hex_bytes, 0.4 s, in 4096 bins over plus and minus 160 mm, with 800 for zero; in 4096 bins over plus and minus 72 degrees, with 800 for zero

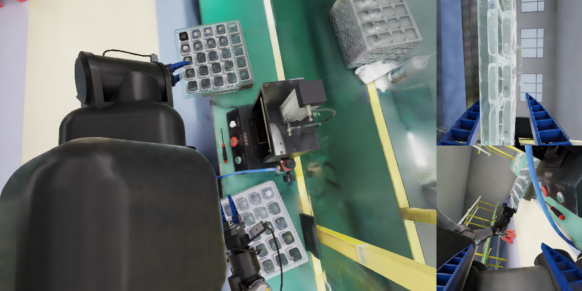R 19 745 -45, -29 8 95, 38 93 4, 102. L -134 838 508, 87 7 48, 7 -100 3, 57. Camera 923, 0 98 19, 100 0 0

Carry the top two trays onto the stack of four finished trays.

7FE7E98428337F780A0007FF7FD8387EC8057FA72E
